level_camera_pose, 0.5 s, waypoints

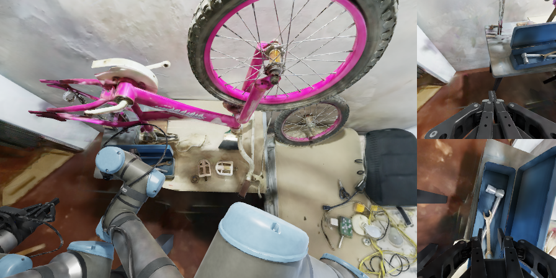R -316 825 121, -11 99 9, -19 -11 97, 33. L -624 781 -25, 11 79 60, 98 0 -17, 0. Camera 923, -2 96 28, 100 2 0
R421706280489599509481489597033 L344695244511579560598500483000

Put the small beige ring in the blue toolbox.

R421705280488599510481488597052
